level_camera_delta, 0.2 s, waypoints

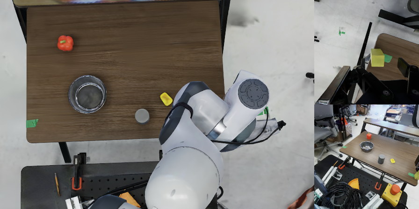R 210 1223 139, 1 100 -2, -94 0 -35, 69. Camera 1308, 0 99 14, 100 0 0

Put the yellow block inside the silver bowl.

R503500507503499501501
